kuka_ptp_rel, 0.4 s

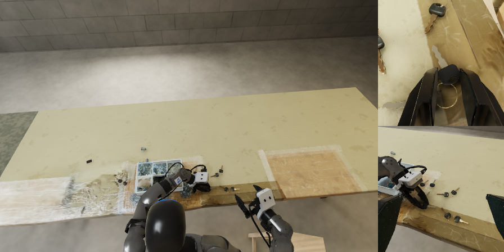R joints 38 -61 -109 -22 89 73 43, 164 -277 232, 88 37 -29, 37 -93 -5, 82. L joints -93 9 -75 45 -49 19 -52, 282 -158 10, -20 -75 -63, -97 26 1, 21. Camera -114 -61 963, 65 -2 -76, -7 -100 -3

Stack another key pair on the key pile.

L: PTP_REL {A1 0.34, A2 6.50, A3 4.97, A4 -17.30, A5 -7.48, A6 17.11, A7 19.27}
L: GRIP(0.0)
